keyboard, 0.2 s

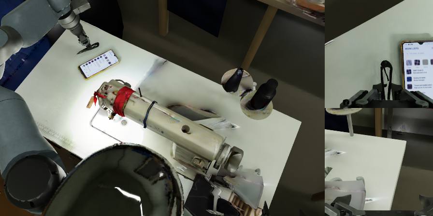R 368 960 97, 17 61 78, 98 1 -22, 103. L -305 1042 741, 15 98 8, 50 -1 -86, 16. Camera 1089, 0 91 40, 100 0 0

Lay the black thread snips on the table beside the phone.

L> d2 f6 w3 q1 x16
